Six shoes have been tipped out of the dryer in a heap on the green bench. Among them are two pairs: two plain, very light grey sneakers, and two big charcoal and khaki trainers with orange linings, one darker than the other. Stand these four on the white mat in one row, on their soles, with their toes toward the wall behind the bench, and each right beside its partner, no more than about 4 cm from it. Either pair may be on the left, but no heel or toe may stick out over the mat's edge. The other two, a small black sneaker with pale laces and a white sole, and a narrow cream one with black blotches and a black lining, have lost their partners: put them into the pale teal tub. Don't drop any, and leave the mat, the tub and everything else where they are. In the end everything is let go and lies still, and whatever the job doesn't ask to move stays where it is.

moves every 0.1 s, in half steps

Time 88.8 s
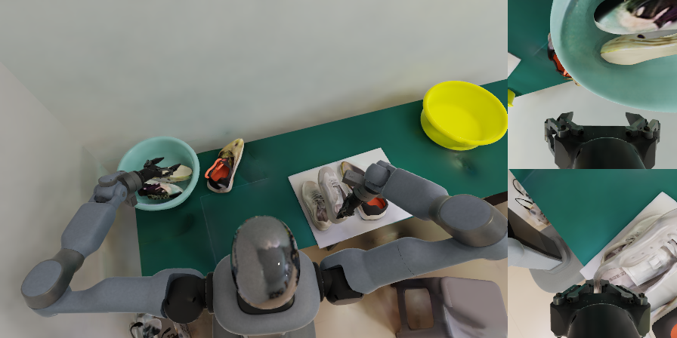C562 R581787346482597486539520590011e613652293 L410777405551550570414523545093e364707267

R609468563493470437490e434466576
R571468558496478454490e448480561
R535478540498488473490e469490537
R514492520500496488490e489498516
R504500507
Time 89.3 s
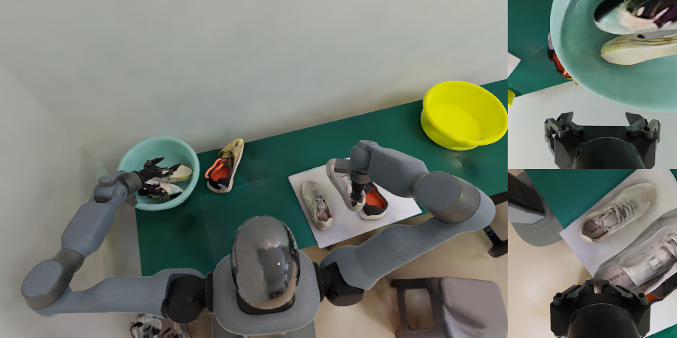C562 R594782355512598482531513594011e603648305 L410777405551550570414523545093e364707267

R502500503
R502500503
R502500503
R502500503
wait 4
R499510503e504506507
R498540508e507518531
R495576512e511538558
R495606508e515556577
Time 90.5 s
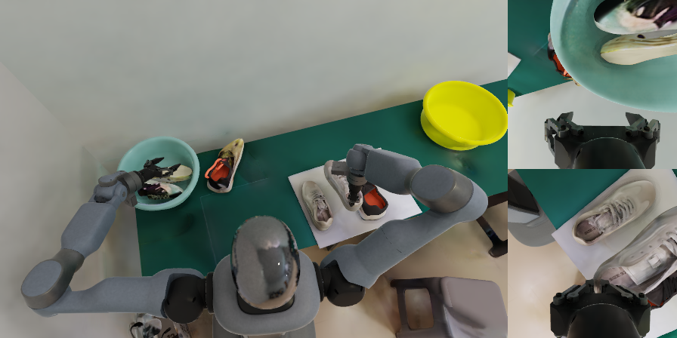C562 R594793358513598484531512595011e604653312 L410777405551550570414523545093e364707267

R497622502e518570585
R499626491496504500490e519578579
R501618483495504499490e517578569
R502596480e513566550
R500560484497502499490e509542527
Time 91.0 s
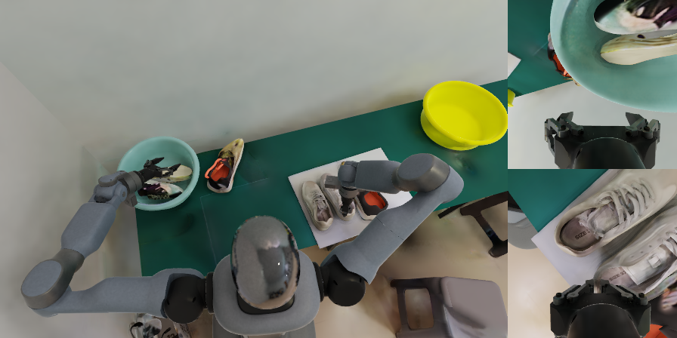C562 R594819357514597481532513594011e608669329 L410777405551550570414523545093e364707267

R499524491e505516509
R499508494
R500506493
R500506493
R500506493
R500506493
R500506493
R500506493
R500506493
R500506493
R500506493
R500506493
R500506493
R500506493
R500506493501502502524
R500506493501502502524
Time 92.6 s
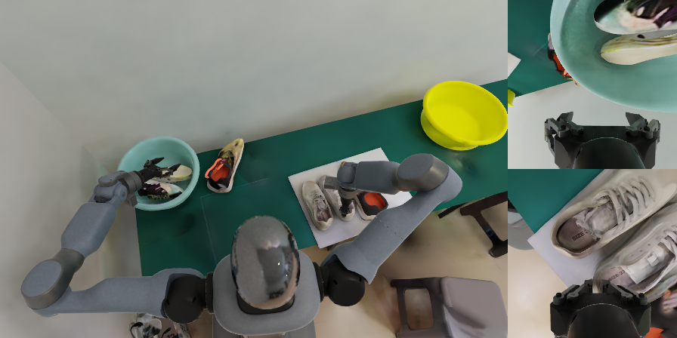C562 R594821357514597482533512594022e609671330 L410777405551550570414523545093e364707267

R498506489498500501519
R498502492498500501506
R499500494
hold
hold
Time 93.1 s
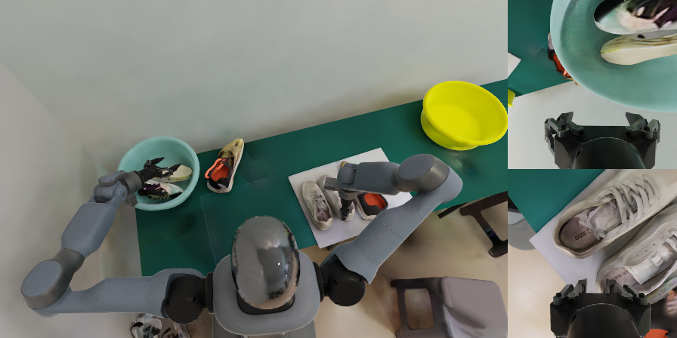C562 R594821356514597482533513594034e609670329 L410777405551550570414523545093e364707267

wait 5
R499478503e495484491
R495426508e485448467
R495386512e478422443
R497400511e482434446
R502452503e491470473
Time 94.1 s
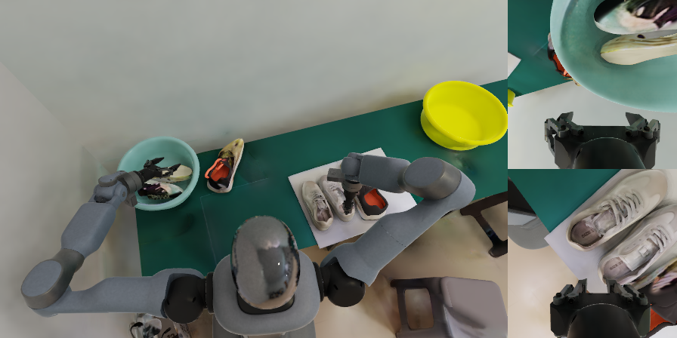C562 R593803357513597482533513593034e606659320 L410777405551550570414523545093e364707267

R502490499
hold
hold
hold
R501500506499496498500e494500506
R498498520500488496500e489500516
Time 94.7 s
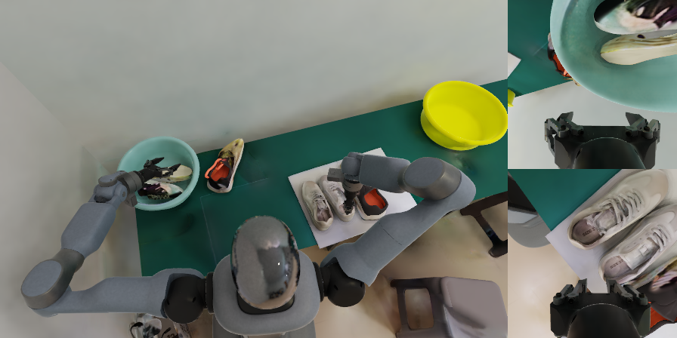C562 R593803357515597481531513594034e605659321 L410777405551550570414523545093e364707267

R492498542503476494500e480502526
R483498561506464490500e470504536
R469498577506454487500e461510548
R447500592506444487500e453516558
R425504600506438487500e447524564
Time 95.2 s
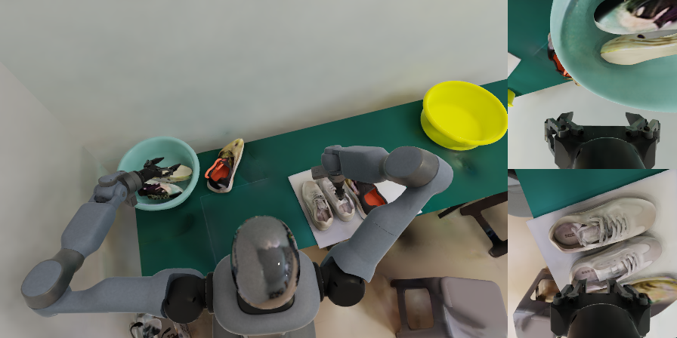C562 R586802375530595495493507600034e596661332 L410777405551550570414523545093e364707267

R400510606507432489500e441532570
R369516605508428490500e436540573
R339520597509428492500e432550573
R312524586510428497500e428558571
R291524568510430501500e429564565
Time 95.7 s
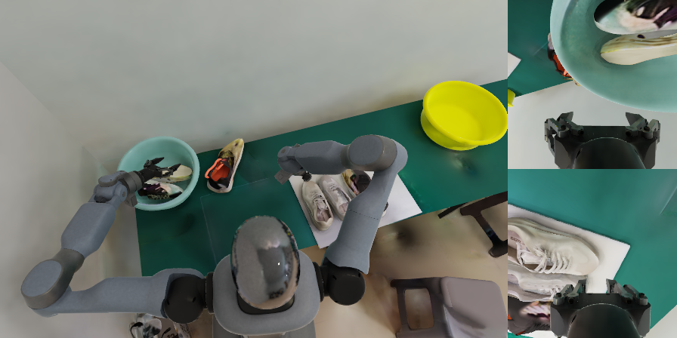C562 R548806401531592525434502575034e579673349 L410777405551550570414523545093e364707267

R277520548510432506500e430570558
R271516529511438507500e433574551
R274510511512444512500e433576544
R284504496511452514500e440574536
R308494486511460514500e446570527
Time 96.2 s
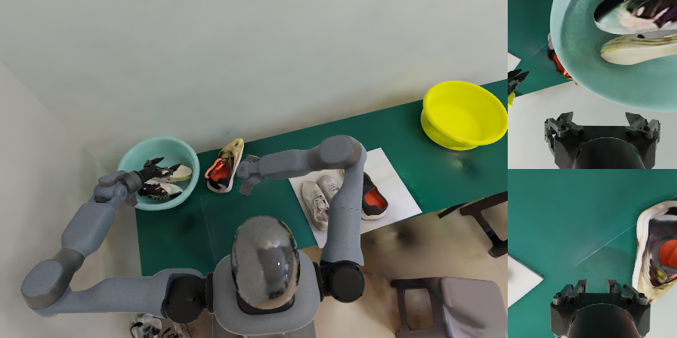C562 R493808406505589546406489532034e563690360 L410777405551550570414523545093e364707267

R332488479508468514500e452562521
R367486479507476512500e462550513
R401486486504484511500e473538509
R443492490502492508500e484522505
R478496499e494510501
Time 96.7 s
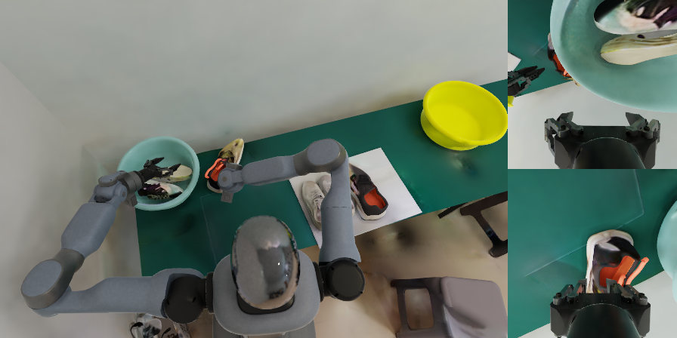C562 R467806402490586550403480515034e556700363 L410777405551550570414523545093e364707267

R495498499
hold
hold
hold
R498508508500498500512
R499520514500498500512
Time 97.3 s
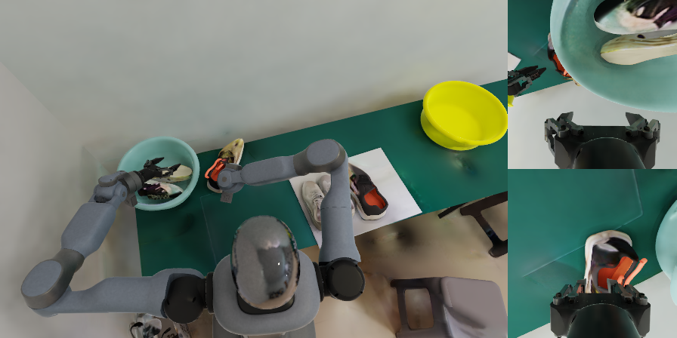C562 R467806403489586550403480514040e556702363 L410777405551550570414523545093e364707267

R502522515500498500508
R501524513500498500506e510540506
R500524516500498500505e510548506
R501530513
R499520514
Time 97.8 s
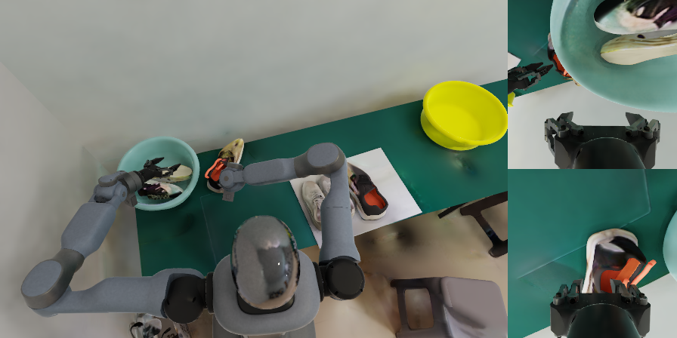C562 R467812406489586550403480513049e557709364 L410777405551550570414523545093e364707267

R496518514
R498522513e501536502
R499524510e504542502
R500522507
R498510508
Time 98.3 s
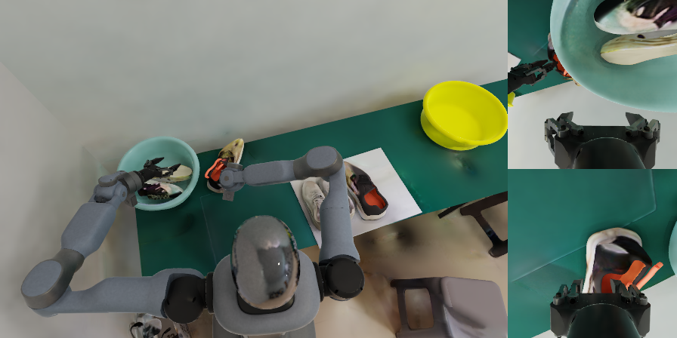C562 R467817409489586550403480513049e557715365 L410777405551550570414523545093e364707267

R496508509
R495512508e500524500
R498514508e502528499
R501514506
R501510509
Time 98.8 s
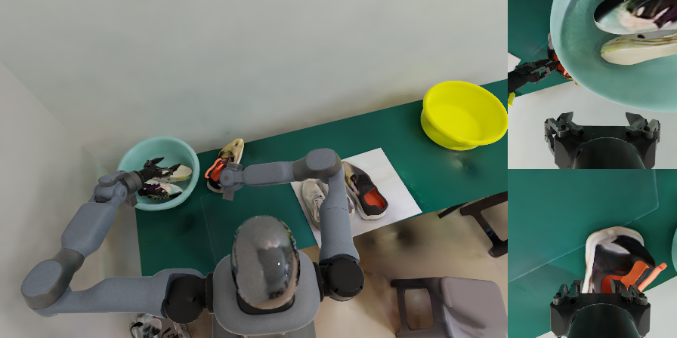C562 R466820410489586550403480513049e557719364 L410777405551550570414523545093e364707267

R499506505
R498506504
R498508504
R499510505
R499510505e499518498
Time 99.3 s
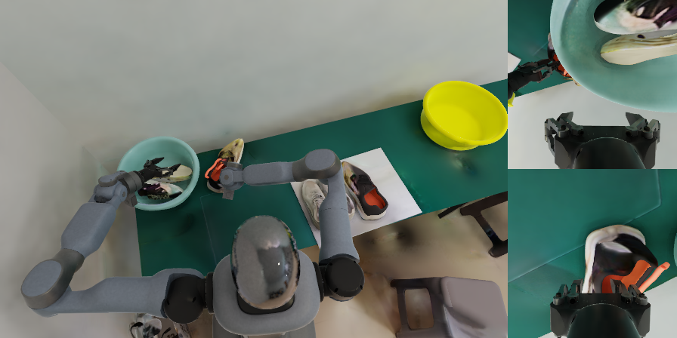C562 R466821412489586550403480513049e557720364 L410777405551550570414523545093e364707267

R499506503502500499460e500516500
R499502498500500500460
R500500500500500500461
R500502500500500500480
R500500500500500500485
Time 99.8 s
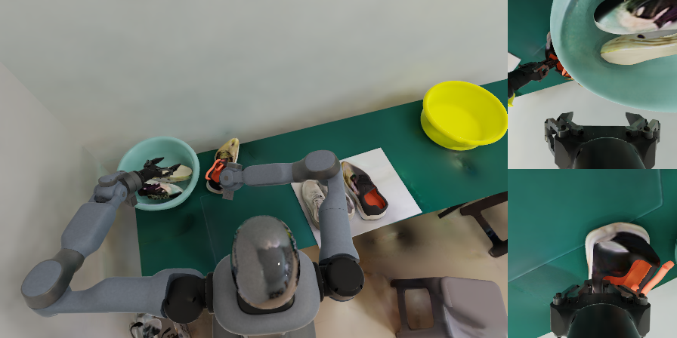C562 R466822412489586551403480512015e557722364 L410777405551550570414523545093e364707267

R500500500500500500486
R498500501500500500486
R498500501500500500486
R498488501
R500476500
R498478501
R496484505
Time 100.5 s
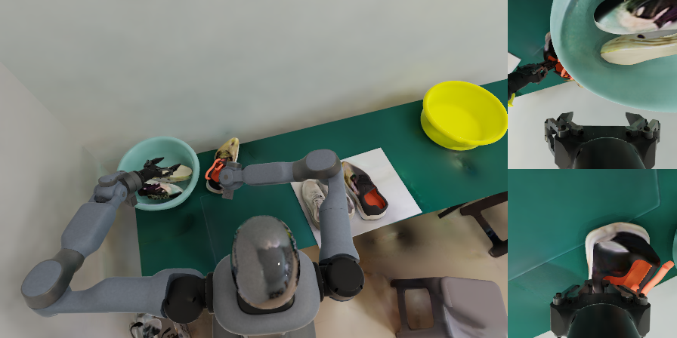C562 R466820411489586550403480512014e557721364 L410777405551550570414523545093e364707267

R499494503
R499494503
R499494503
R498494504
R499496503
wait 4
R498438504e512474500
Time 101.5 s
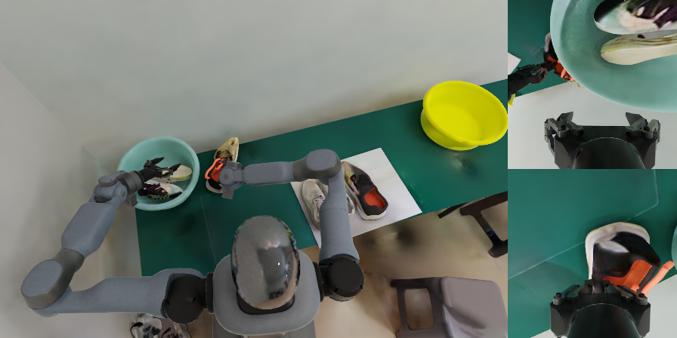C562 R466819412489586550403480512014e557720364 L410777405551550570414523545093e364707267

R498318504e531428498
R493276504e536412495
R488364503503498505490e519448496
R498478492
R505514492
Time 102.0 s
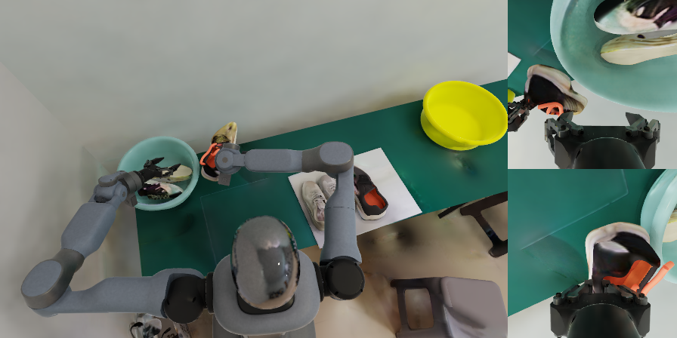C562 R465787412489585551403480513014e562708364 L410777405551550570414523545093e364707267

R502506496
R501506497
R502504499
hold
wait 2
R511500503
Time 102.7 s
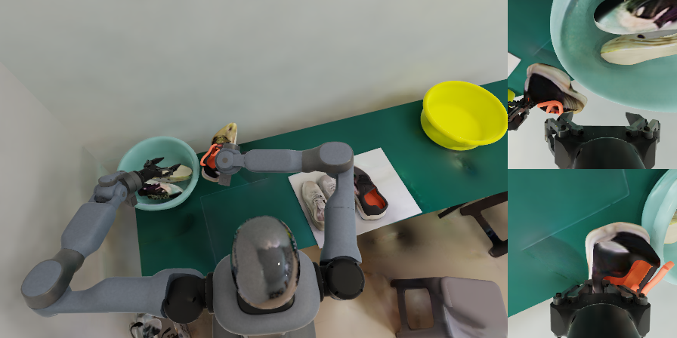C562 R466788412489586550403480512014e563708364 L410777405551550570414523545093e364707267

R524500505
R531498505501498502490
R527496503
R525494504e531482493
R523494503502498503490e526480494
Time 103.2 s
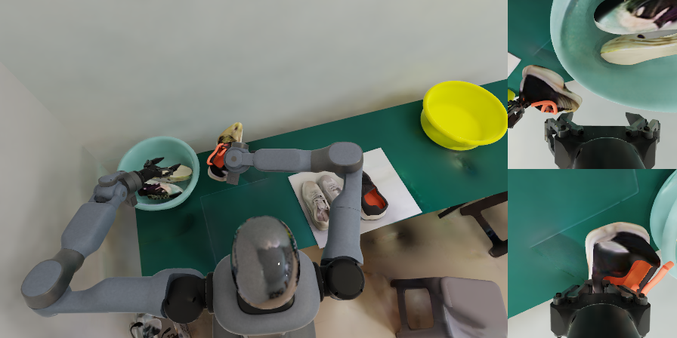C562 R473788413488586550403479512014e570707363 L410777405551550570414523545093e364707267

R525492506
R528496504
R525496504
R528494504502498503490
R526494505
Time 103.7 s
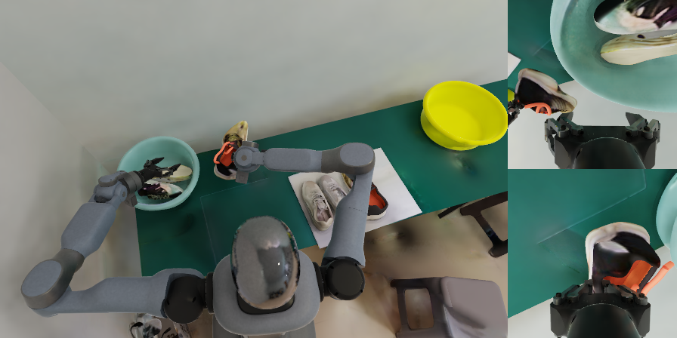C562 R481787414486585551403477511014e578705361 L410777405551550570414523545093e364707267

R528496504
R525494504
R526494505503498501490
R525494506
R525494504502498503490
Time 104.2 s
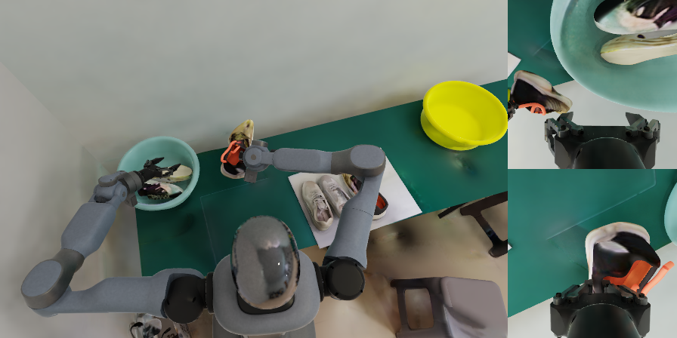C562 R488787415485584551403476510014e585705358 L410777405551550570414523545093e364707267

R526494505
R528494504
R525494504501498502490
R525494506
R526494505502498503490
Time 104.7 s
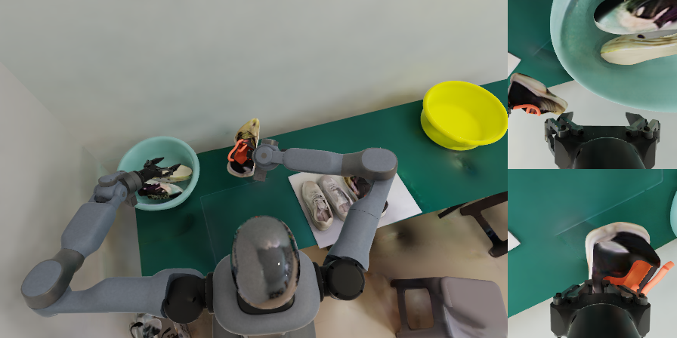C562 R495786417483584552404475509014e593705355 L410777405551550570414523545093e364707267

R524494505
R526494505
R525494504
R526494505503498501490
R526494505504498502490
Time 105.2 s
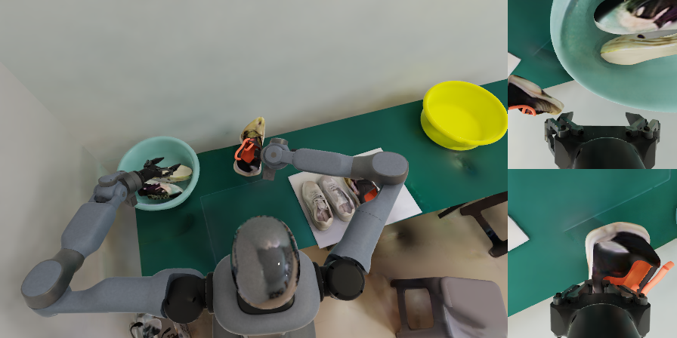C562 R502786418482583552404474508014e600705351 L410777405551550570414523545093e364707267

R526494505
R526494505501498502490
R526494505
R526494505502498503490
R524494505
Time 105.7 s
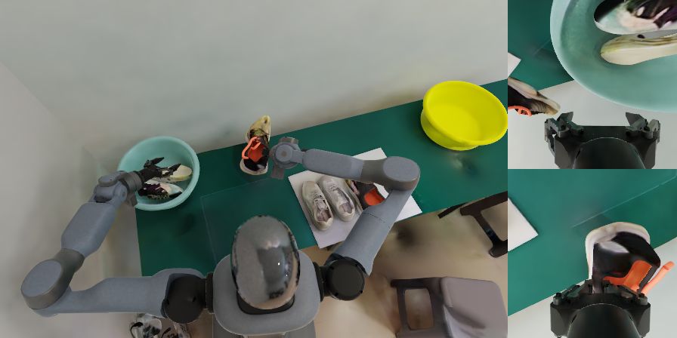C562 R509785419480583553404472507014e607705346 L410777405551550570414523545093e364707267

R525494504
R526494505
R526492505502498503490
R526494505
R526494505
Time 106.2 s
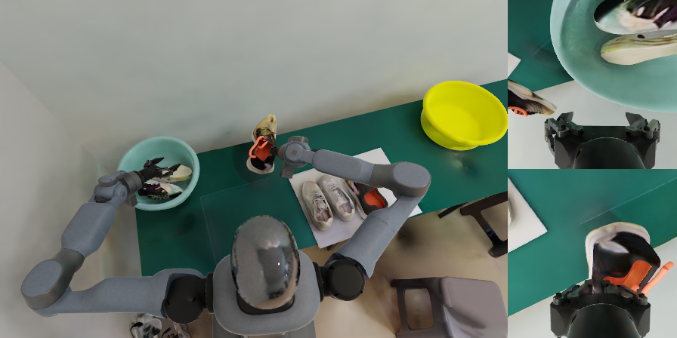C562 R517785420478582553405471506014e613706341 L410777405551550570414523545093e364707267

R526494505
R525492506502498503490
R526494505
R525494504
R525494504503498501490
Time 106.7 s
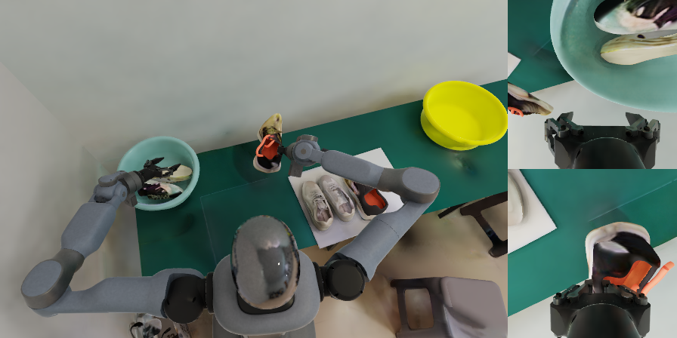C562 R524784421477582553405470505014e618706337 L410777405551550570414523545093e364707267

R525494504
R527496503
R525494504501498502490
R526492505
R526494505
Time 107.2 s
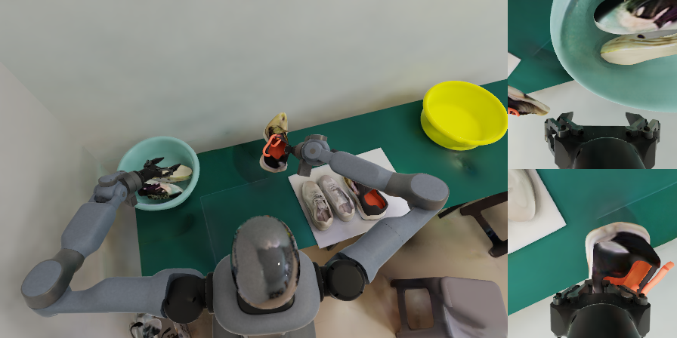C562 R531784421476581553405469503014e623707331 L410777405551550570414523545093e364707267

R526494505500498500490
R527494503
R529492506503498501490
R528494504
R529496502
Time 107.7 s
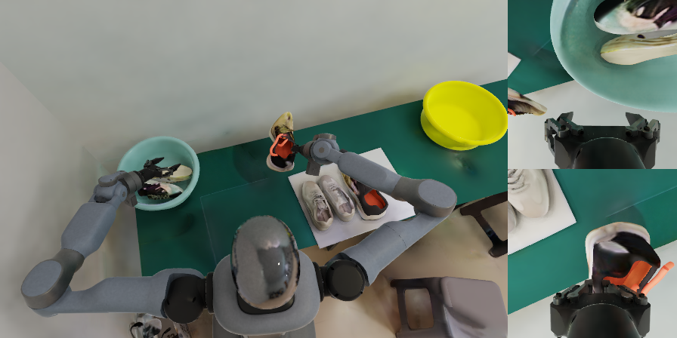C562 R538783422475581553405469502014e626707326 L410777405551550570414523545093e364707267

R527494503500498500490
R528494504
R526492505503498501490
R528494504
R527496503500498500490
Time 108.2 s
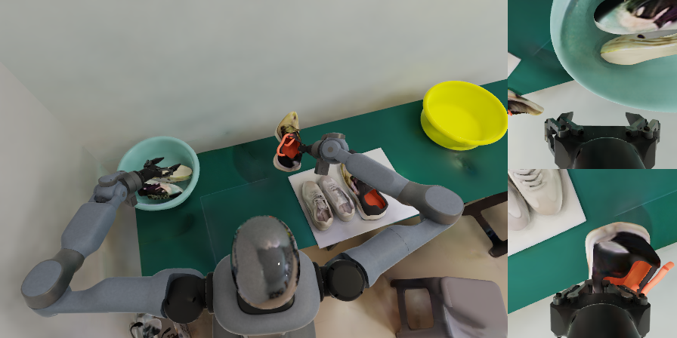C562 R545783422474581552405470500014e630708321 L410777405551550570414523545093e364707267

R527496503500496500490
R530494503
R530494503
R528494504502498499490
R528494504
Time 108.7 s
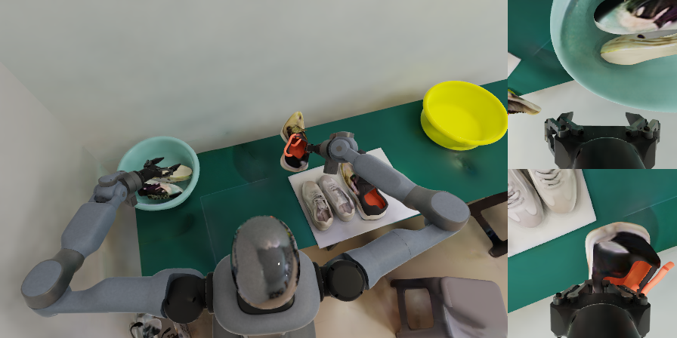C562 R553783422474581552404471497014e632708317 L410777405551550570414523545093e364707267

R527494503500498500490
R527494503
R528494504502498499490
R530494503
R529496502500498500490
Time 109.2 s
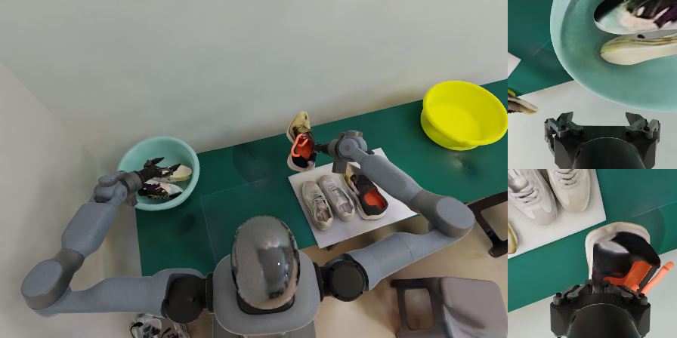C562 R560782422473582551404472495014e634709313 L410777405551550570414523545093e364707267

R527494503e505488485
R528494504500498500490e505488485
R531492505
R530494503502498499490
R527496503
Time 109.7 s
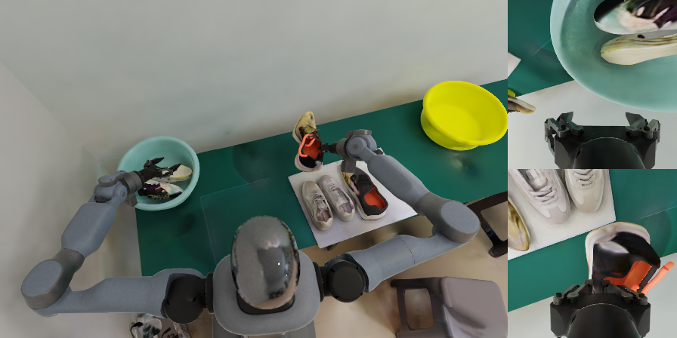C562 R568782422473582550404473493014e636708309 L410777405551550570414523545093e364707267

R525494504
R528494504501498502490
R530494503
R530494503500498500490e505490488
R530494503e503488489
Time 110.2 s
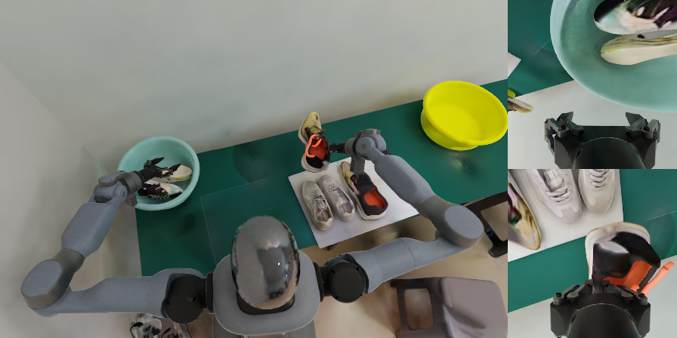C562 R575782422472583549404473491014e637708306 L410777405551550570414523545093e364707267

R528492504502498499490
R527494503
R527494503500498500490
R528494504
R531494505502498499490
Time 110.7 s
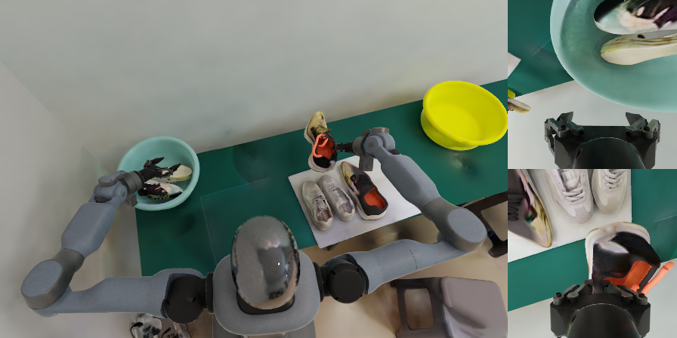C562 R582782422472583548404474489014e638707303 L410777405551550570414523545093e364707267

R530494503
R529492502
R528492504501498502490
R528494504502496499490
R529492506
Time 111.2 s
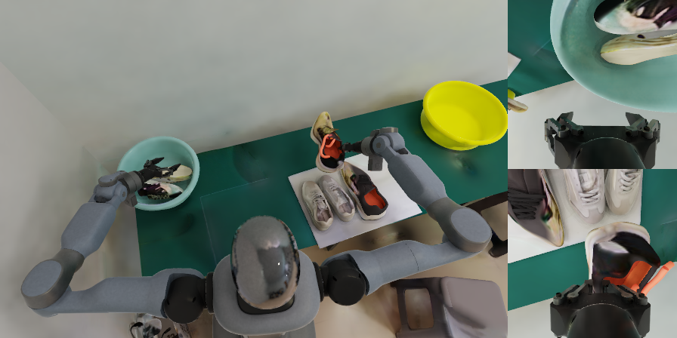C562 R590782422472583548404475487014e638702301 L410777405551550570414523545093e364707267

R526492505
R528492504500498500490
R528492504e495474499
R529490506502498499490
R529492506
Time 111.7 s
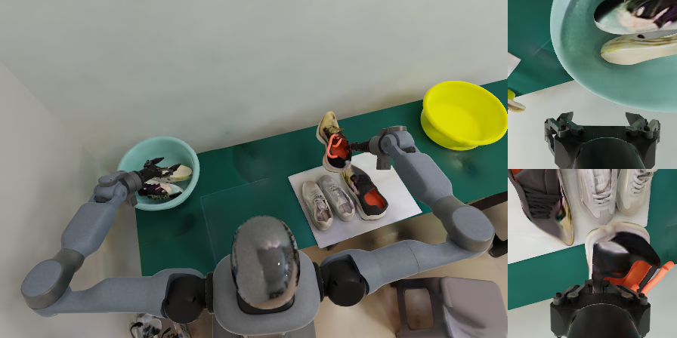C562 R597781422471583547404476485014e637698301 L410777405551550570414523545093e364707267

R530494503502498499490
R530494503
R526492505500498500490e493472504
R526492505e490468506
R531490505502498499490
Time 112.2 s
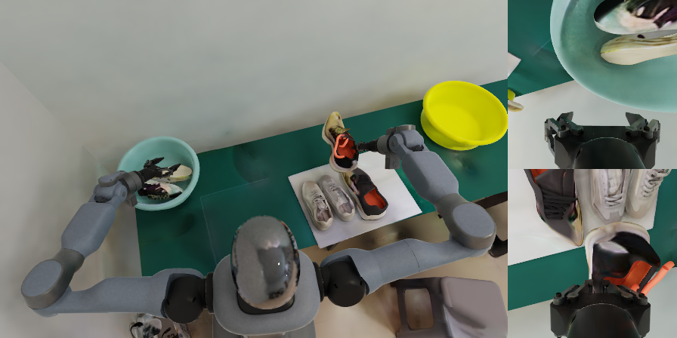C562 R604781422471584546404476483014e636694301 L410777405551550570414523545093e364707267

R531492505
R528494504502498499490e490472506
R530496503e487464510
R533492504502498499490
R531492505
